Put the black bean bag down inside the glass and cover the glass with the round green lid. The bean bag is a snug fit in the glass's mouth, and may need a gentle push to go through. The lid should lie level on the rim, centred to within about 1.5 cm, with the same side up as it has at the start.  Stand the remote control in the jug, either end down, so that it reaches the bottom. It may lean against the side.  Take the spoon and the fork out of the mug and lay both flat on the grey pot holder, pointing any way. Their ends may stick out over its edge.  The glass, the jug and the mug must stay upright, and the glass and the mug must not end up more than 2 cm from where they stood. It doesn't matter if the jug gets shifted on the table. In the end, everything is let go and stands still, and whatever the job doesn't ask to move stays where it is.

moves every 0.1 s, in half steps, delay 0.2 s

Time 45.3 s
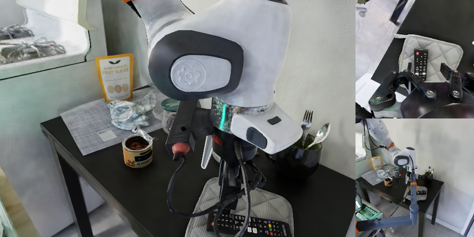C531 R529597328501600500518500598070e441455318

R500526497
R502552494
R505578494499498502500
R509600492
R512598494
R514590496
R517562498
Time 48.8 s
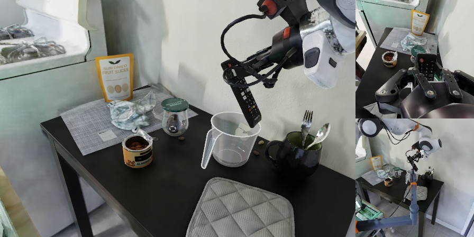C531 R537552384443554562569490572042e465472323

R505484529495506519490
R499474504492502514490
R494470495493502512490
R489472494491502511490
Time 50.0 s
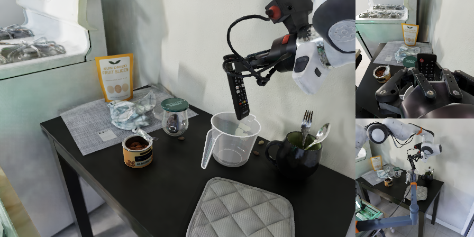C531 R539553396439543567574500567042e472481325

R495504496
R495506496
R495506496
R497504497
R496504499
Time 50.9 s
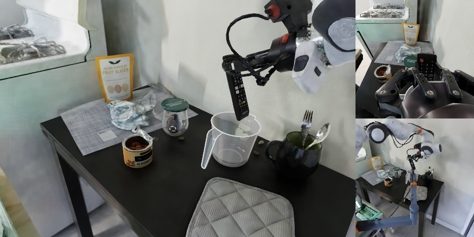C531 R539553395439544566574501568042e472480326

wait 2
R504530501
R504556501
R504584501
R505602504
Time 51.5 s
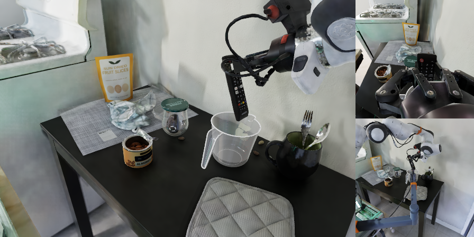C531 R538554395439544566574501568042e472481326

R506612505
R506616505
R509610505
R509606505
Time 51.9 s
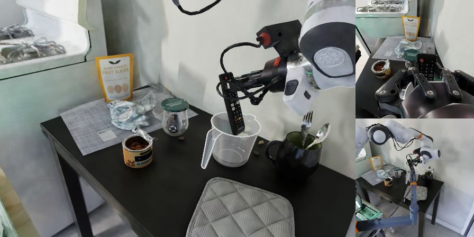C531 R538567395439545566574502567042e474484327

R511586506
R512570507
R514544508
R515524510
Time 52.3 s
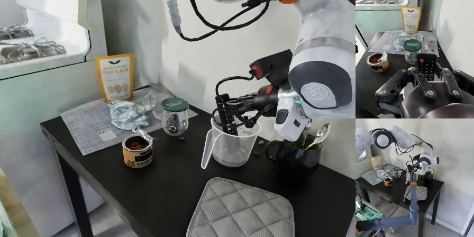C531 R537582394439545566574502567042e477490328

R517512511504498498524
R517506511504498498524
R515506510504498498524
R511508506503500500517
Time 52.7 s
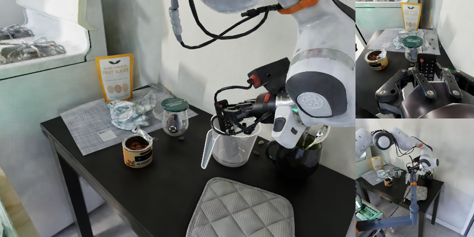C531 R537584395439545566574501567048e478492328

R506506502502500501508
R503504497
hold
R498496496
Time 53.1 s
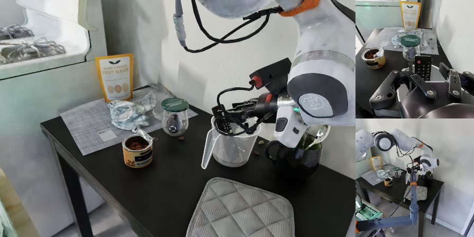C531 R539586396439545566573500568066e479494328

R497494497
R496494499
R494494501
R494496501
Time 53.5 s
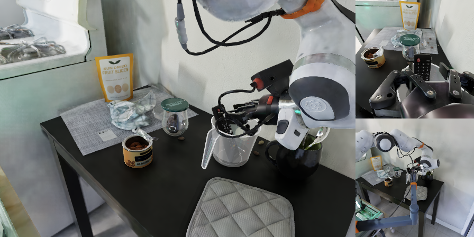C531 R539586395440544566574500567066e480494328

R496496499
R496498499
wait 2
R513476484
R525456469
R544436455496496486500
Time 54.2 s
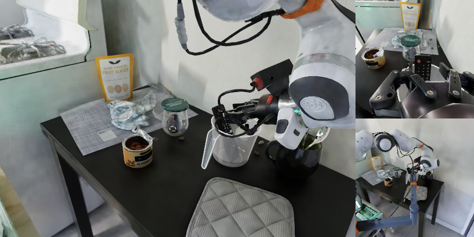C531 R539585395439544566573500568066e480494327

R558428447490490471500
R567426449485482452480
R570428454482476437480
R573440461481472428482
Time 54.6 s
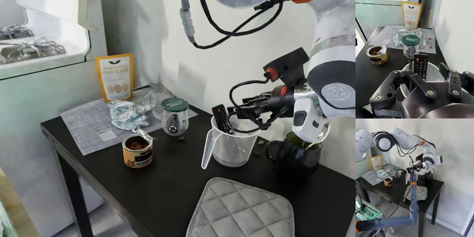C531 R546576388442552562571494571063e478491326

R574452465479470424492
R575466468479470421500
R575476468479470421500
R573488466480470422500
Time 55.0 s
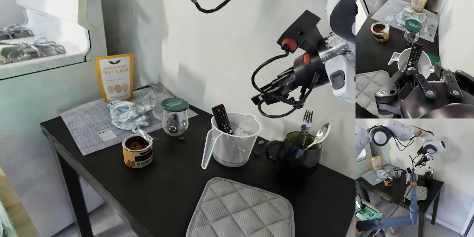C531 R557567383454573550557481580045e474484327

R569494463479468424500
R567504461479468424500
R567512461479468424500
R566524466479468424500
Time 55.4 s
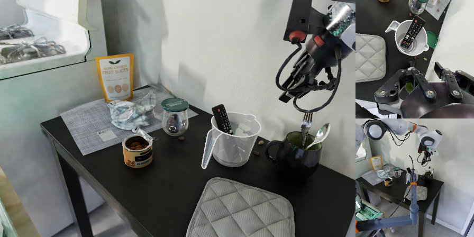C531 R572564378485593535532471590045e467476330

R565534467479468424500
R561548472479468427500
R557558477478468428500
R544560484479472440500
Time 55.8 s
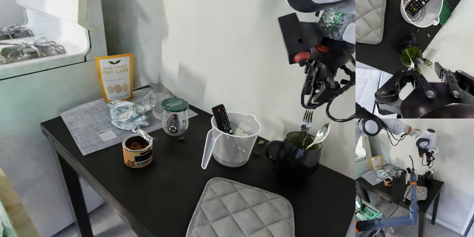C531 R586568375518595526507472596045e462472332

R535558492482476449500
R521540496488484467500
R513524497492490481500
R507508495496494489500
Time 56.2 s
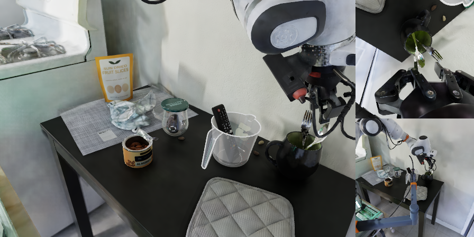C531 R592575373538590522491480598045e462473334

R505498497496496492500
R504498495498496493500
R501500496498498493500
hold
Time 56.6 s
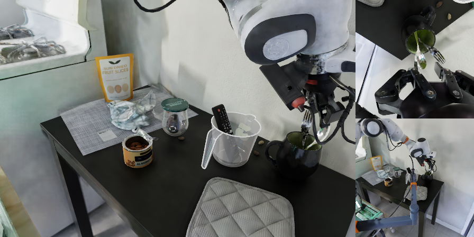C531 R593577373542588521488482598045e463474335

R497502497
R496502502
R497498503
R497498503
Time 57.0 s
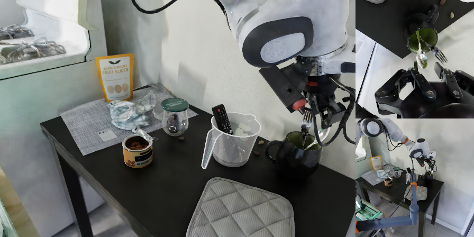C531 R593578373544588521487484598045e463474335

hold
hold
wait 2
R511518499502504501500
R521538499500506500500
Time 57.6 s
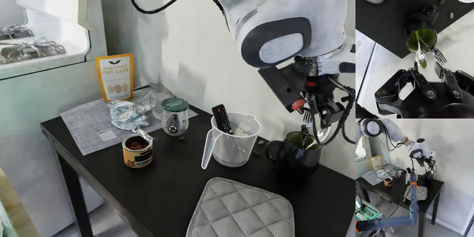C531 R593578373544587521487483598045e463474335

R533558504
R544572510
R550572515
R553564517
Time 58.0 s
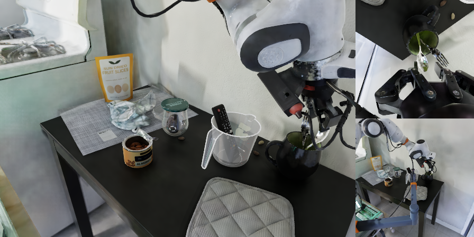C531 R593582373544588520488484598045e465476336

R546544516
R539526516
R531514512
R528508510504504501500
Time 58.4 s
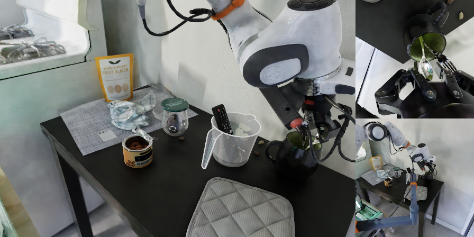C531 R596589374544588519488485598045e468481338

R524508509504504501500
R522510508
R516512505503504503460
R512510504503504503460
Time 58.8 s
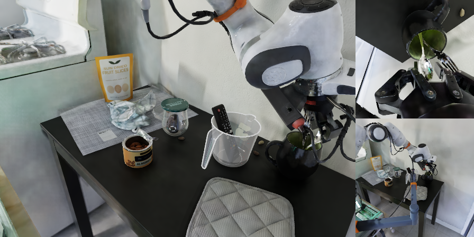C531 R598589374545587519488485598045e469483338

R506506502502502501460
R502502501502500501466
R497500500499500502466
R497500500499500502466
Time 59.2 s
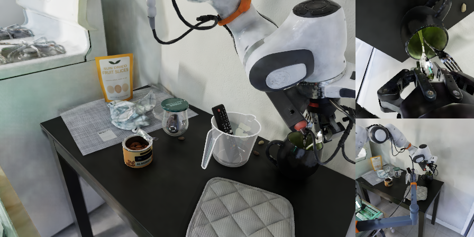C531 R600590375545587520490483598035e471485338

hold
hold
hold
hold
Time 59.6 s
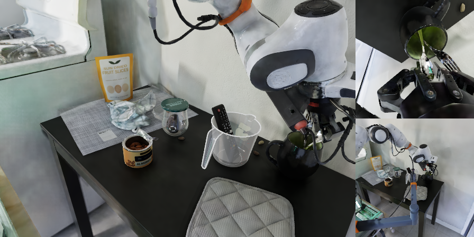C531 R600590375544587520490483598034e471485338

hold
hold
hold
hold
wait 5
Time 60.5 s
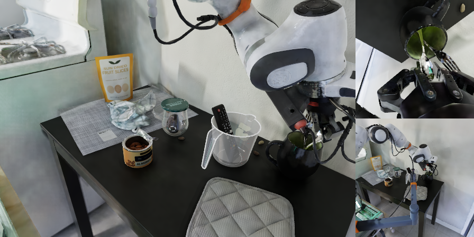C531 R600590375544588520490483598034e471485339

R500468497
R500436497
R503388497
R502348501
R497330500500496503490
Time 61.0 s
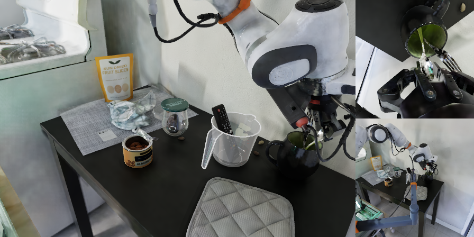C531 R601586375544588518490484598034e469483338

R490328500501494506490
R466348478493488515490
R446368459488482521490
R422410434483474527490
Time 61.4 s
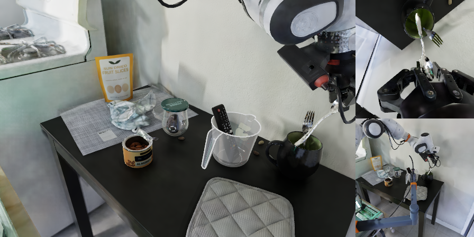C531 R601565374542589518489485598034e464476336

R403444419481470531490
R394500412476462537490
R389544411475456541490
R395586420473452543490
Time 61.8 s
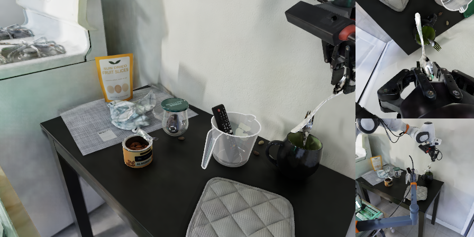C531 R589553362523597510480494598034e459469331

R403610429474448546490
R417626441474448546490
R431638449474448546490
R444646458476450545490
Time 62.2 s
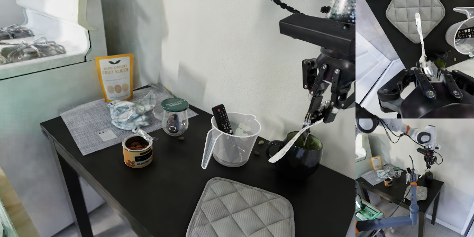C531 R572567348496600495461503592034e460470330

R455648464478452544490
R467648471481454539490
R472648475486458537490
R486632489493466528490
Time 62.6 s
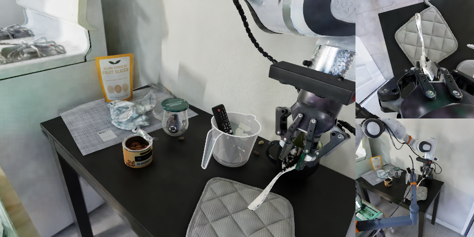C531 R561587339478595479444505583034e467478333

R498618499498476519490
R510590510504482511490
R516570518508488506490
R519540521510490503490
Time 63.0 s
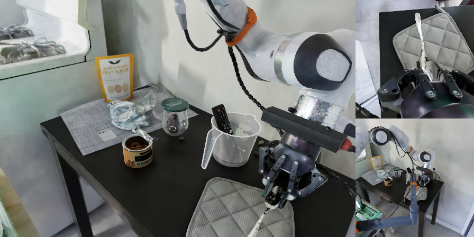C531 R556607334468588466434504575034e474490337

R521522522513490500490
R519508521513492500490
R516504521513492500490
R516504521513492500490
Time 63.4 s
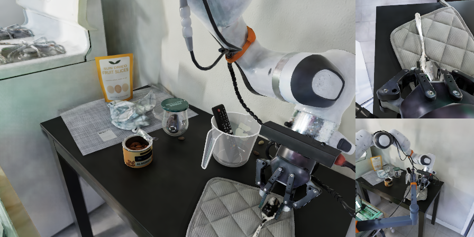C531 R556614334466587464432504574034e477495338

R514506521513492500490
R512506517510494500490
R508506512508496499490
R507506508
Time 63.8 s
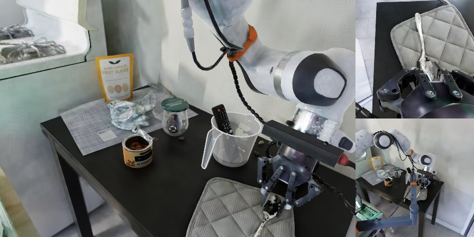C531 R557614335467588466431502572034e477495338

R502506504
R499504504
R497502503
R497500503
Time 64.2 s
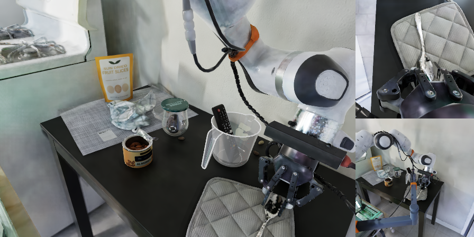C531 R559614336468589468430500571034e477495337

hold
hold
hold
R497500503
R497500503
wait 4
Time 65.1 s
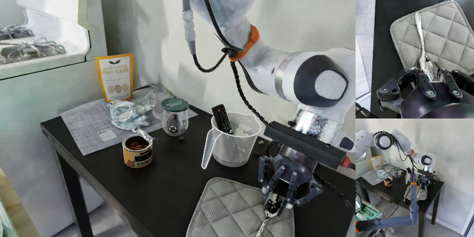C531 R559614336468589468430500571034e478495337

hold
R498500499500500500516
R498500499499500502516
R498500499499500502516
R498498499497500500510
